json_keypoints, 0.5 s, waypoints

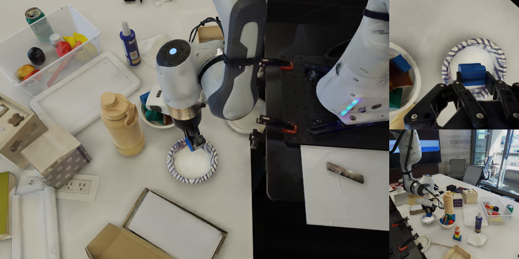R 399 126 104, -10 6 -99, -55 83 11, 40. Camera 364 511 921, 3 -46 -89, -100 -8 0
{"arm": {"points": [411.6, 118.2, 223.4, 415.7, 101.1, 100.9, 382.6, 150.8, 107.6]}}

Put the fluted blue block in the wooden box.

{"arm": {"points": [381.0, -74.0, 297.3, 376.5, -77.2, 177.0, 363.3, -62.3, 178.8]}}
